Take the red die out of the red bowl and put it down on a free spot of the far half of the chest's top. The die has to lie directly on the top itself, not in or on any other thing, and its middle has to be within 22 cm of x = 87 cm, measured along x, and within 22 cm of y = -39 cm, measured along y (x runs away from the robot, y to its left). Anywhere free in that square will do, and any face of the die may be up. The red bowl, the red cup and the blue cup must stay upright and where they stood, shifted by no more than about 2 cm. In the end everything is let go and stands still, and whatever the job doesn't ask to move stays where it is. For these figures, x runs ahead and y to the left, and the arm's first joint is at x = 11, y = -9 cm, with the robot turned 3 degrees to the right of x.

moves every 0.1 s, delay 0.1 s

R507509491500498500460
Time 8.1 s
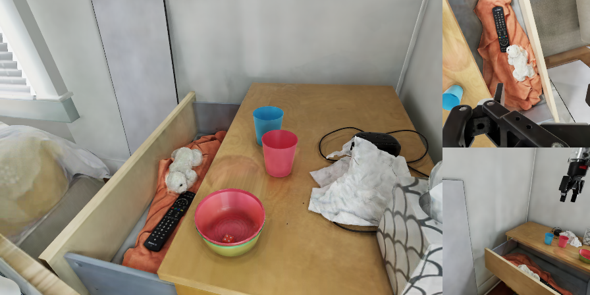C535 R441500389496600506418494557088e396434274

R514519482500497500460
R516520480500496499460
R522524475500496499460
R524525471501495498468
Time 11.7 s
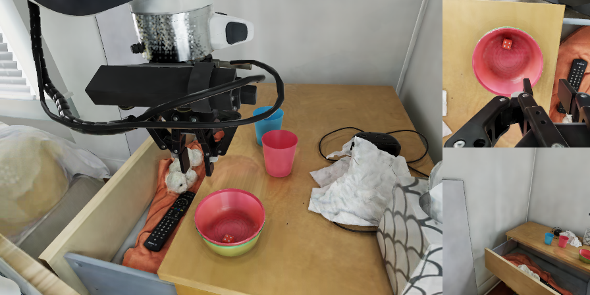C535 R489570329498600500403498523035e410433279

R514524486500497498500
R512521488
R510518491
R508514494
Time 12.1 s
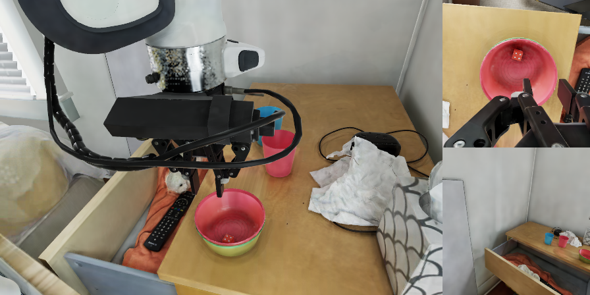C535 R492576325499600498402499522035e415432285

R507512496
R506510498
R506510498
R506510499
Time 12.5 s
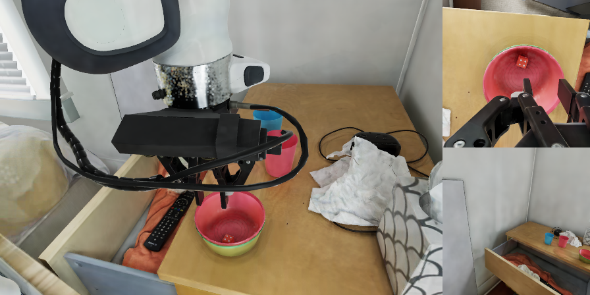C535 R493580324499600498402499521035e418433288

R506509499
R505506500
R504503501
R504501502
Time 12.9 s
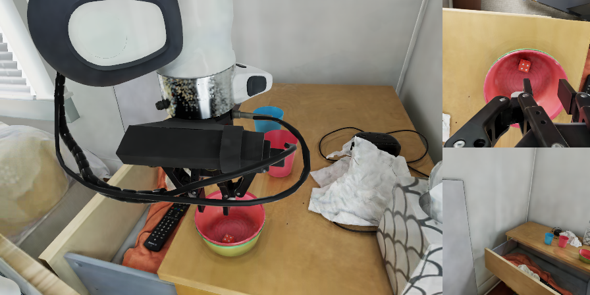C535 R493582323499600498402499521035e420433290

R504500503
R504499503
R504500503
R504500502
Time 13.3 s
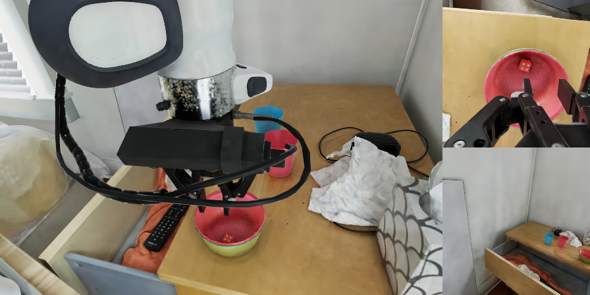C535 R494582323499600499402500521035e420433290

R502500501
hold
hold
hold
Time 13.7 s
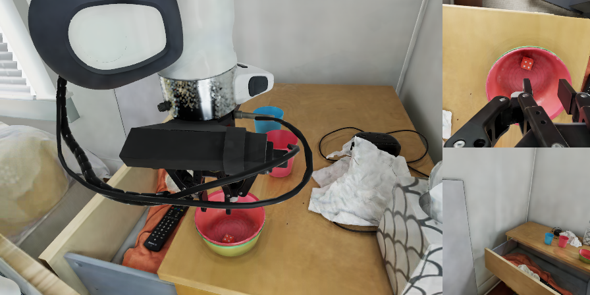C535 R494582323500600500402500521035e421433291

R506510498
R512519497
R512529496
R510533496
R507533496497499500500
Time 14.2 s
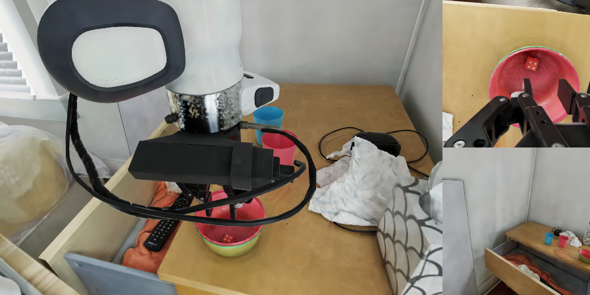C535 R496587323500600503402499522035e426434297

R505528497497499500500
R503523499
R502518501
R501514502
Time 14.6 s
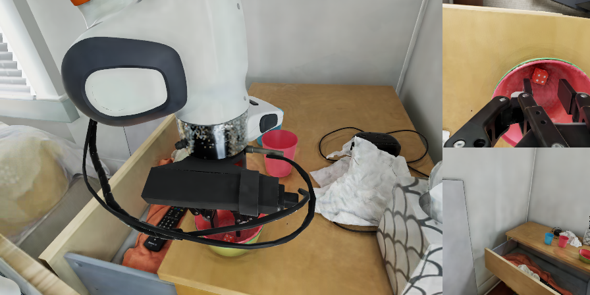C535 R497595322500600500402500521035e431437306

R501509502
R501508500
R501508499
R500509498
